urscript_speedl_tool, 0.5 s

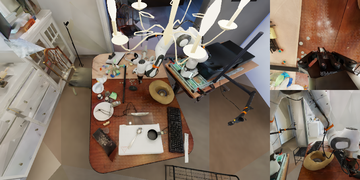R 56 1136 852, -4 100 -2, 24 0 -97, 18. Camera 1195, 0 84 55, 100 0 0

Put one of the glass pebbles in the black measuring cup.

speedl(in_tool([-0.016, 0.115, -0.048, -0.04, -0.09, -0.14]), a=5)
rq_move(254)
